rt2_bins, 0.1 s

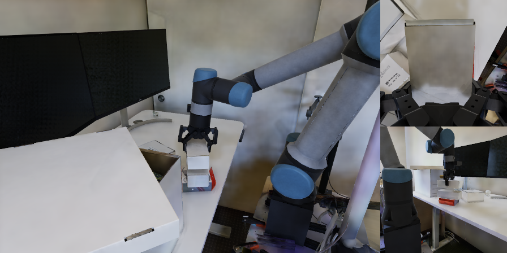R 355 104 149, 8 4 -100, -88 -47 -9, 76. Camera 47 796 588, 40 -82 -41, -90 -44 0

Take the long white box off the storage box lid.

0 128 128 123 128 128 128 27
